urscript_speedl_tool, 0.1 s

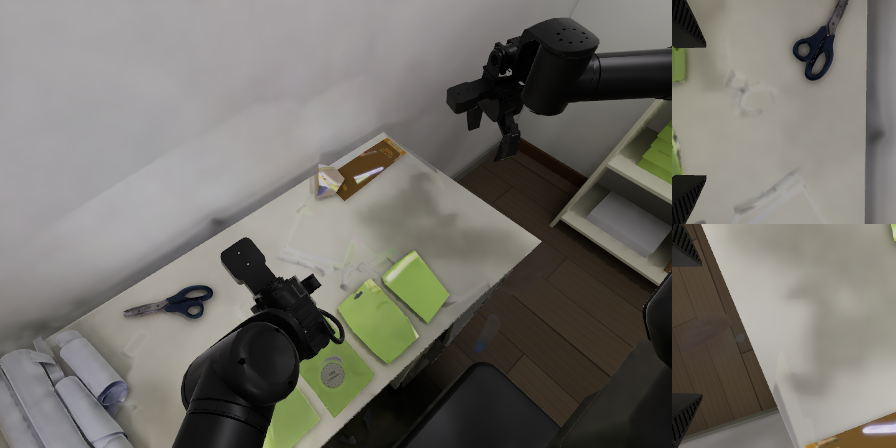R 357 610 647, 13 99 4, -31 0 95, 108. L -115 639 251, -27 91 30, 75 0 66, 108. Camera 775, 0 82 57, 100 0 0

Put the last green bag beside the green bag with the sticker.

halt
